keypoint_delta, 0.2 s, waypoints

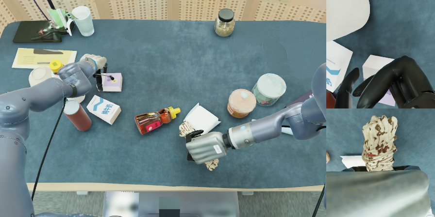R 93 796 266, -3 92 38, -83 19 -52, 36, tips -14 92 121, -25 125 141, -35 75 101, -46 77 80, -64 76 77. L -255 844 538, 17 96 -24, 0 24 97, 76, tips 5 77 138, 16 144 146, 28 73 101, 37 82 77, 52 86 66. Camera 872, -2 90 44, 100 2 0

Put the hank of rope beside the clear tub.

R500499502470507482530493520 L500500500500501506500498494t500500500i500500500m500500500
